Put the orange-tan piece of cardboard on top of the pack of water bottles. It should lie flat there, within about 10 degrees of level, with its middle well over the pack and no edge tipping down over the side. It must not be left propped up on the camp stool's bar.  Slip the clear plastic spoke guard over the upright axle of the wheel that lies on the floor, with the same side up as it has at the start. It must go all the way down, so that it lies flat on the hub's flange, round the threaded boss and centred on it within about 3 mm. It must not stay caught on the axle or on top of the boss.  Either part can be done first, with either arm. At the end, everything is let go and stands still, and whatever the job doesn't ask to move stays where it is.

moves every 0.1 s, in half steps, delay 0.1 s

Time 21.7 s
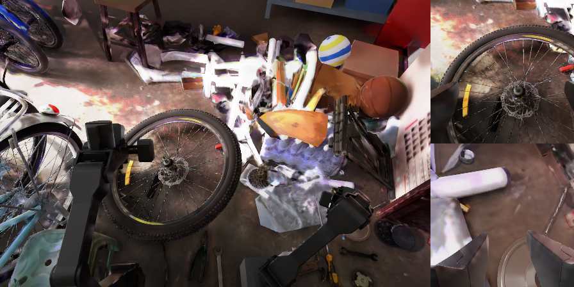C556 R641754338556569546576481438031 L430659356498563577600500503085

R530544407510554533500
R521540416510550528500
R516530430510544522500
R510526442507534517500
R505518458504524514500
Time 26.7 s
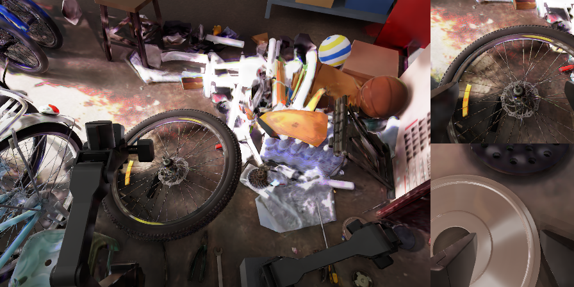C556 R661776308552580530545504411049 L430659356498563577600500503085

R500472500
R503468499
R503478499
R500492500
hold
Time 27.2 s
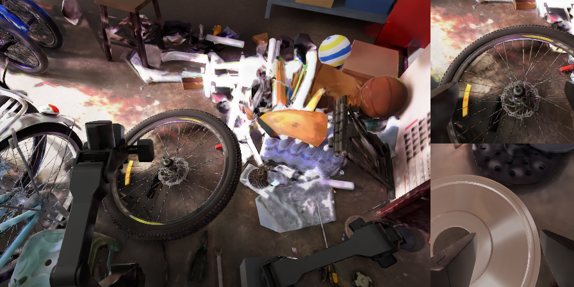C556 R661771308552580530545504411049 L430659356498563577600500503085

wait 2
R496492511500498500500
R481476538499492502500
R460452578500482506500
R435430609499474510500
R404414627498470512500
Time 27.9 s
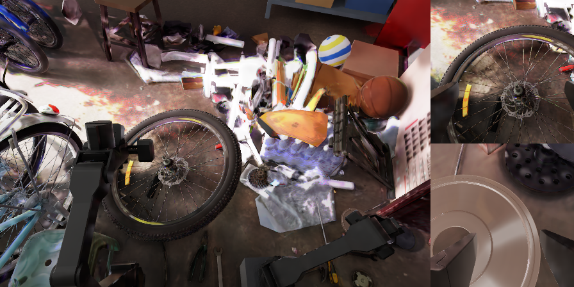C556 R656764318547582533553504415049 L430659356498563577600500503085

R373404633498464514500
R349396628496460513500
R327392612494458513500
R312398589493458515500
R310406561491460514500
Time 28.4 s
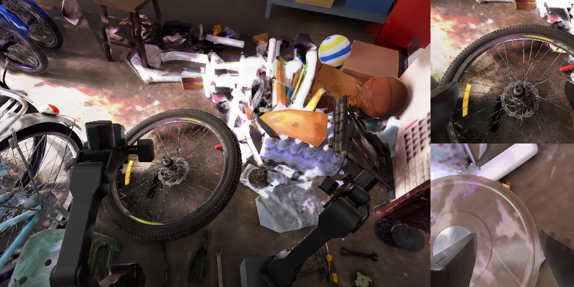C556 R621739349524588542577509437049 L430659356498563577600500503085

R319416534492464512500
R337428510493468510500
R365444494494472506500
R401460489494478504500
R442478490497488503500
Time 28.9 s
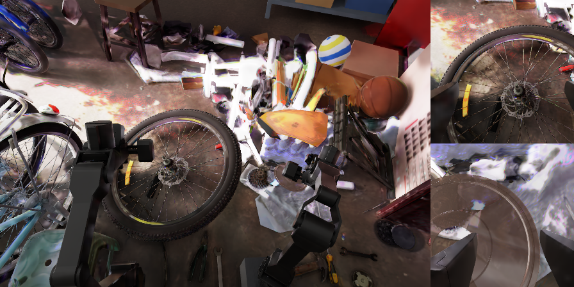C556 R582720355505592540591513461049 L430659356498563577600500503085

R478492495
R496498499
hold
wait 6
R495498509501498498500
R484496529501492498500
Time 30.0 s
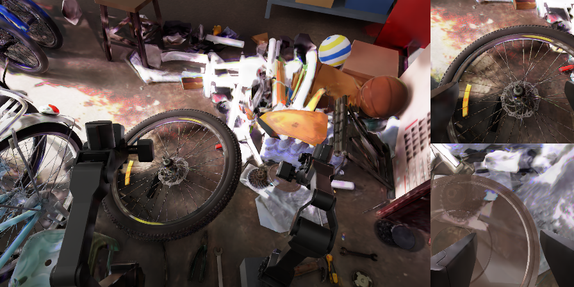C556 R577718354502592539592513464049 L430659356498563577600500503085

R468492559501486496500
R445490585504480495500
R419490606504474493500
R391490623504470493500
R362492628507466492500
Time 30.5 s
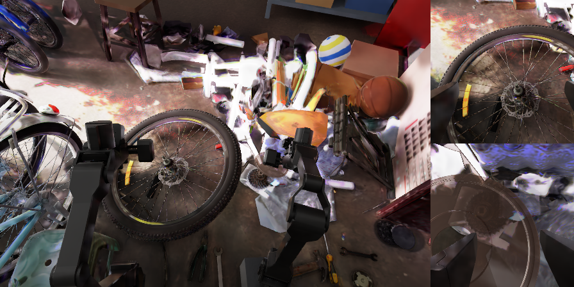C556 R563717373499591541597510480049 L430659356498563577600500503085

R332498622509464492500
R302502613511460493500
R280508595510460495500
R264512569512460495500
R258516540511464497500
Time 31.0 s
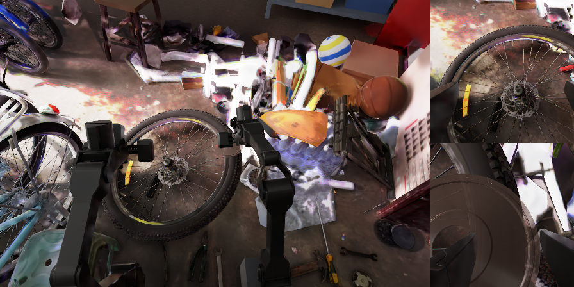C556 R516718401489588546599505514049 L430659356498563577600500503085

R262518514511466499500
R278520491511468499500
R306520475509472499500
R344516469506478500500
R384514469506484502500
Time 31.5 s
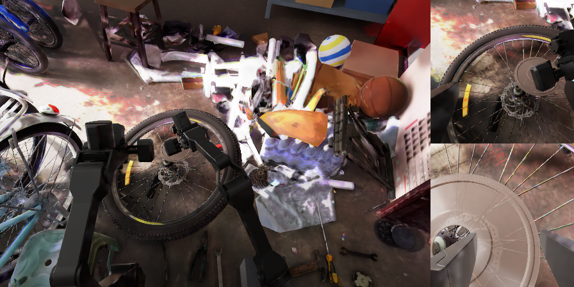C556 R462724401477584549591501542049 L430659356498563577600500503085

R433508480504490501500
R475504494
R496502499
hold
hold
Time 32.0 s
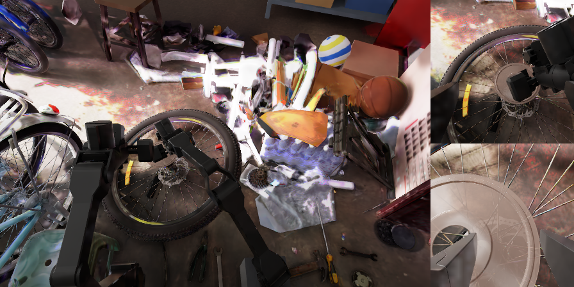C556 R450726397473583549588500548049 L430659356498563577600500503085

hold
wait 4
R503512503
R503524503502500501500
R503518503
R502520501
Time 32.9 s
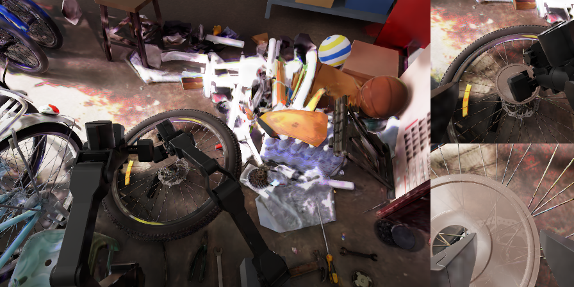C556 R450728398473583549588500547049 L430659356498563577600500503085

R501516503
R502520501
R502518501
R506518502
R502518501
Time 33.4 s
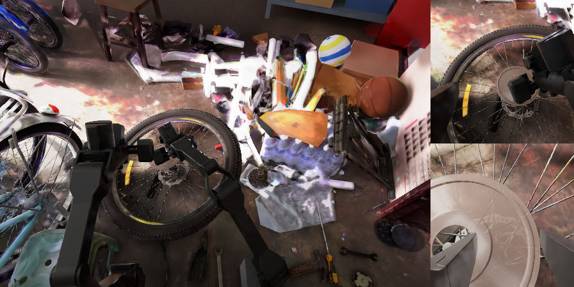C556 R451732398473583550588500547049 L430659356498563577600500503085

R503516499
R501512498
R502512501
R500512500
R502510501
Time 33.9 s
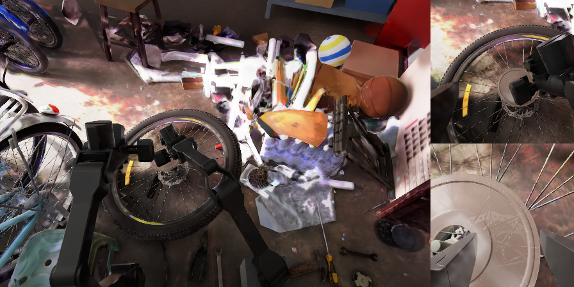C556 R452736398474583550588500547049 L430659356498563577600500503085

R502510501
R502510501
R502510501
R499510497
R498510499
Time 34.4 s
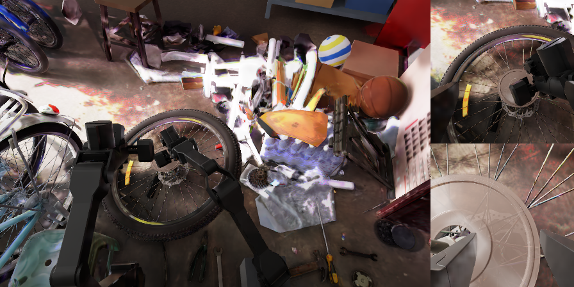C556 R452738398474583550588500547049 L430659356498563577600500503085

R501512498
R498506499
R499508497
R500510500
R500512500
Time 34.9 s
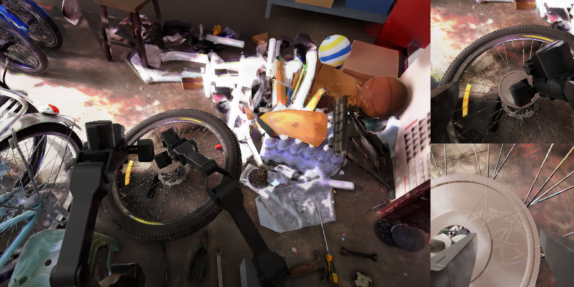C556 R453740398474582550588500547049 L430659356498563577600500503085

R500508500
hold
hold
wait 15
R501504498
R497506495499498502500
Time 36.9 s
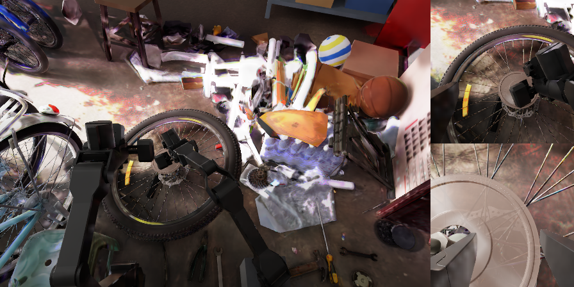C556 R453742398474583550588500547049 L430659356498563577600500503085

R499508496
R503502499500500500506
hold
hold
hold
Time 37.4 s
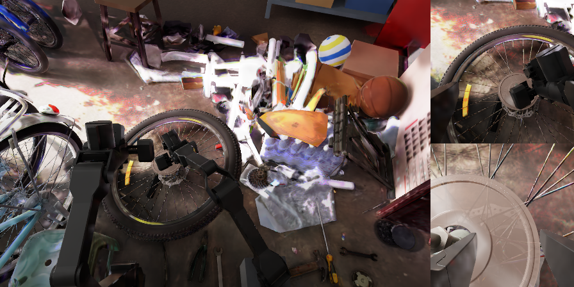C556 R453742397473583549588501548049 L430659356498563577600500503085

hold
hold
R500500500500500500514
R499498502500500500508
hold
R499502497500498500495
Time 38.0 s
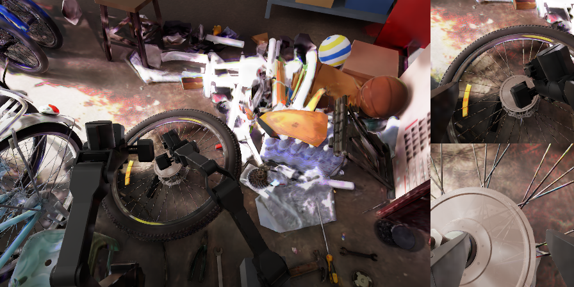C556 R453742398473583550588500547053 L430659356498563577600500503085

R504492499
R510484501
R514472502
R515474499
R516476497
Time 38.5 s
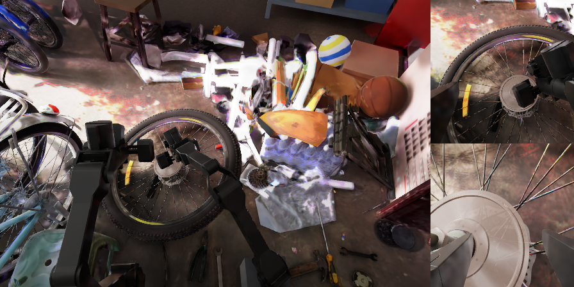C556 R455738398473582550588500548055 L430659356498563577600500503085

R514480496
R514480494500500500510
R513478492500500500510
R515476492500500500505
R515476492
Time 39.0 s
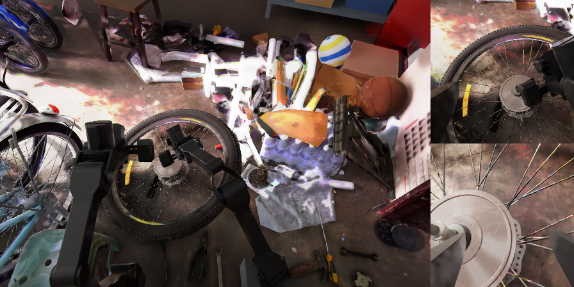C556 R458732396473582550588500548067 L430659356498563577600500503085

R516476490
R515474492
R508484494
R510486495500500500505
R513482492500500500505
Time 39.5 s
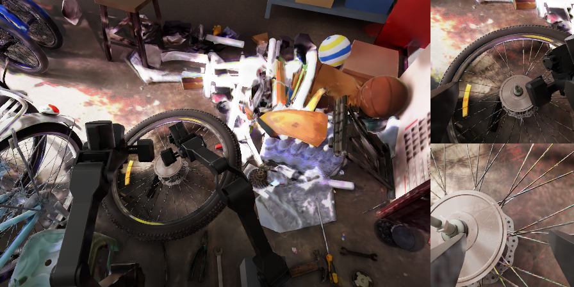C556 R462727394473582550588500547066 L430659356498563577600500503085

R514478490
R515476492
R512482495
R507492498
hold
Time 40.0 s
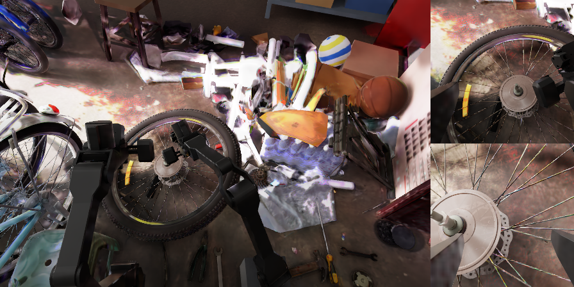C556 R464722393473582550588500547070 L430659356498563577600500503085

hold
hold
hold
hold
hold
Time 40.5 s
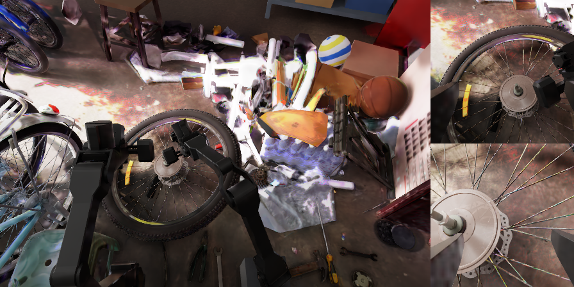C556 R464722393473582550588500547070 L430659356498563577600500503085

hold
hold
hold
hold
hold
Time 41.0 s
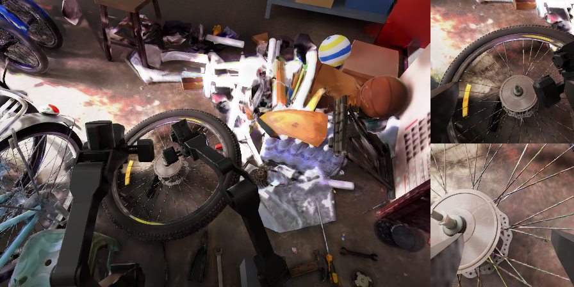C556 R464722393473582550588500547070 L430659356498563577600500503085

hold
hold
hold
hold
hold
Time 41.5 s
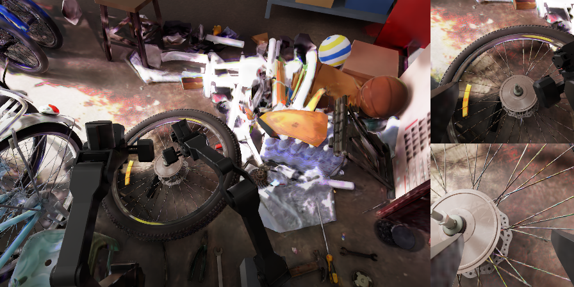C556 R464722393473582550588500547070 L430659356498563577600500503085

done
